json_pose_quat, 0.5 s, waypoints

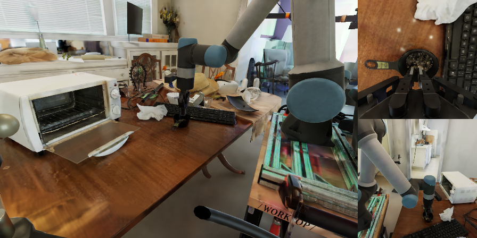R 464 -66 72, 0 0 -100, 0 -100 0, 8. Camera 287 674 374, 23 -88 -41, -96 -28 4
{"arm": {"position": [0.464, -0.066, 0.072], "rotation": [0.001, 1.000, -0.001, 0.000], "gripper": 0.008}}

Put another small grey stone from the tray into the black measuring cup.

{"arm": {"position": [0.465, -0.063, 0.055], "rotation": [0.001, 1.000, 0.001, 0.000], "gripper": 0.000}}
